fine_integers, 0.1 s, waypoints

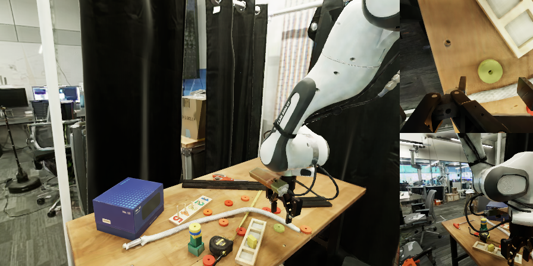R 402 -198 60, 0 1 -100, 94 -34 0, 60. Camera 123 463 531, 69 -68 -25, -70 -71 -1
40162,-19821,5993,-25668,-18010,-138,6047

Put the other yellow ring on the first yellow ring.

40701,-20444,5526,-25599,-18232,-23,6023
